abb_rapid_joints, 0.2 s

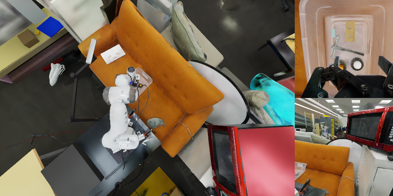R joints 45 54 1 -108 12 154 30, 370 410 188, -17 -2 -99, -8 100 -1, 85. Camera 242 -9 1575, 11 12 -99, 75 -67 0
MoveAbsJ [45.3,54.0,1.4,-107.9,11.7,154.2,30.0], vmax, fine, tool0;
g_MoveTo 85.0;

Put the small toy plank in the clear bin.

MoveAbsJ [47.3,48.8,-2.4,-111.0,9.9,156.8,31.2], vmax, fine, tool0;
g_MoveTo 86.0;
